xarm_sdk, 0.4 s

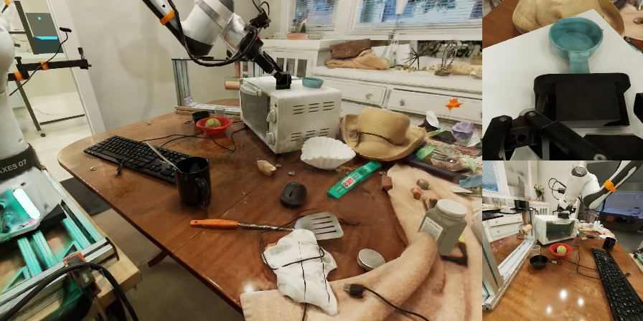R 717 -193 236, 39 -65 -65, -86 -52 1, 84. Camera 15 -639 366, 65 59 -47, 67 -75 -2
arm.set_servo_cartesian([716.9, -192.5, 235.8, 178.8, -49.4, -57.9])
arm.set_gripper_position(848)

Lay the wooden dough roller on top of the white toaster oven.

arm.set_servo_cartesian([712.3, -191.2, 237.6, 179.3, -49.0, -58.7])
arm.set_gripper_position(845)
